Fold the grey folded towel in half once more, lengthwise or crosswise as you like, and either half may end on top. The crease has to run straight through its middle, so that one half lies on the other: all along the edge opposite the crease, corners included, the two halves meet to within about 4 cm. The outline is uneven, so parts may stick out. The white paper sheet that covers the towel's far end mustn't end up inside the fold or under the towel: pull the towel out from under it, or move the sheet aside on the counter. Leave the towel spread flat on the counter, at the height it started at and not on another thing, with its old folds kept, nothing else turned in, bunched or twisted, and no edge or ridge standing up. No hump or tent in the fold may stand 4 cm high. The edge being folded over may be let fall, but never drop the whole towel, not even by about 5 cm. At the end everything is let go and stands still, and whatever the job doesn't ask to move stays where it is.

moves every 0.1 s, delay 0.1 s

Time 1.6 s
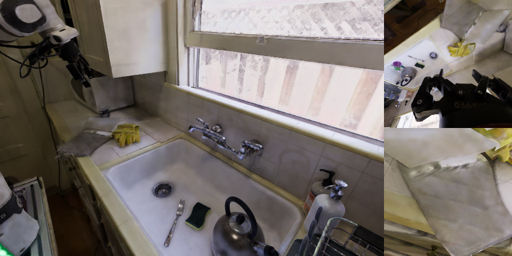C528 R392555449530592524477482596081e338472321

R431566502513517496500e455536494
R440568495513517496500e457537493
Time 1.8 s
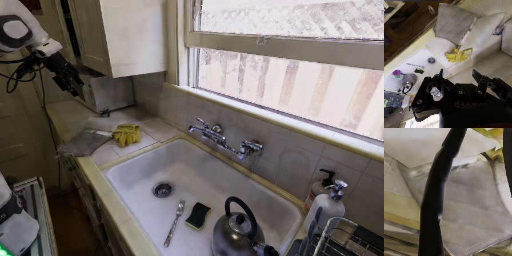C528 R378565450533591527484477596081e332476320

R449568489513516497500e461537492
R458568484513515497500e464537492
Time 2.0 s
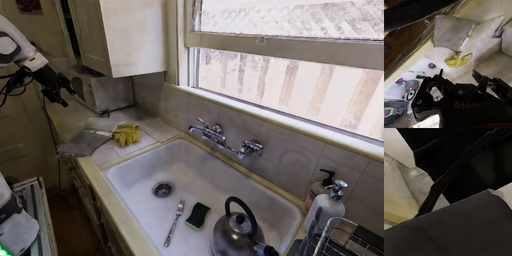C528 R367576449535589529491473596081e327480319

R467566481512515498500e467536491
R475562479511514498500e471535492
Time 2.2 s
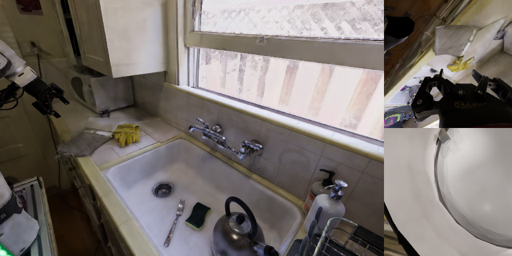C528 R358587446538587531497468595081e323485318

R482557479511513499500e474533493
R488550481510511499500e478530493
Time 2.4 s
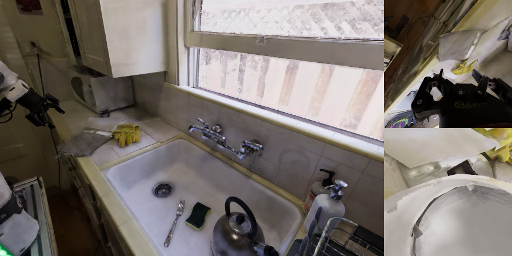C528 R353597442540586532502464593081e319489316

R493543482509510499500e482526495
R497535486508509500500e485522496
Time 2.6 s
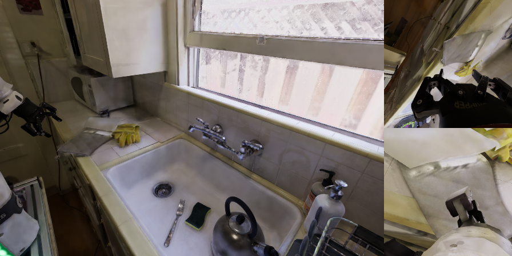C528 R350604438542584533506461592081e316493315

R499527490507507500500e488517498
R501518496505505500500e491513500
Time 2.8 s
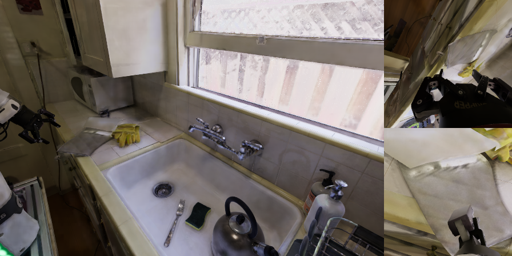C528 R349610434544583534510458590081e315496314

R503510500504504500500e494508502
R503505503503503501500
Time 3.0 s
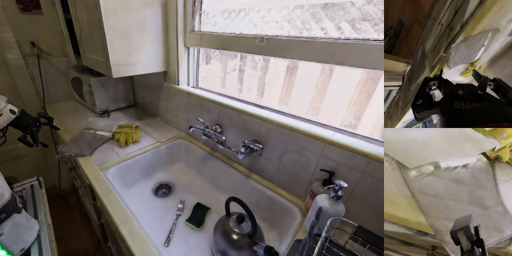C528 R349612433545583534511457590081e314497313

R503503505503502501500
R502502504503502501500
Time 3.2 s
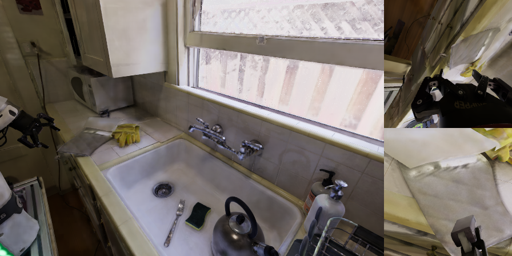C528 R349613433545582534511456589081e313498313

R502503504
R501503503
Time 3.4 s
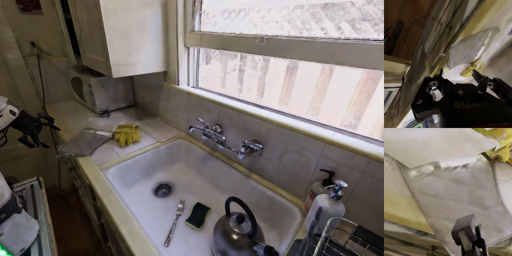C528 R349613433545582535512456589081e313498313

R502503502
R502502502
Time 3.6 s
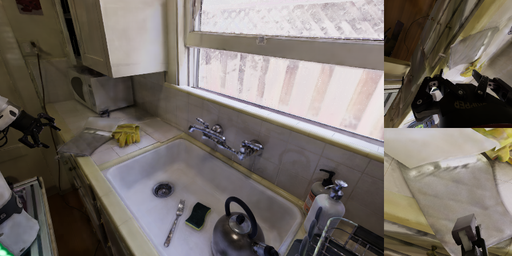C528 R349613434545582535513455588081e313498314

hold
hold
